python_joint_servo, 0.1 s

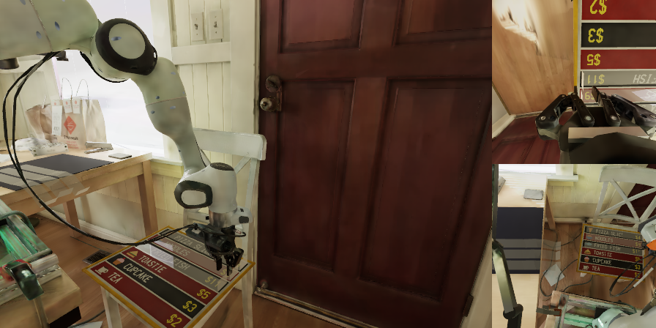R joints -14 75 -10 -95 38 168 -54, 476 -256 -226, -3 -1 -100, -4 100 -1, 40. Camera -20 -708 325, 77 57 -29, 59 -81 -1
arm.servo_j([-0.237, 1.311, -0.168, -1.661, 0.666, 2.925, -0.951])
arm.gripper.move(0.040)

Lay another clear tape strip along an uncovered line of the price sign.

arm.servo_j([-0.198, 1.172, -0.168, -1.825, 0.687, 2.935, -0.960])
